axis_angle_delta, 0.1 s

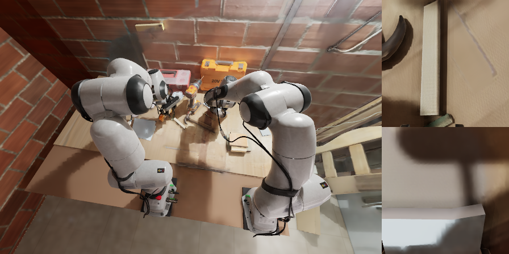R 621 2 7, 15 21 -97, -82 57 0, 73. L 492 309 67, -11 -14 -98, -79 61 0, 41. Camera -99 20 929, 49 13 -86, 14 -99 -7

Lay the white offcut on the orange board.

right position: 0.1 -0.1 -0.1; rotation: 0.81 0.29 0.51 0.1; gripper: 3.2
left position: 0.0 0.0 0.0; gripper: 4.0
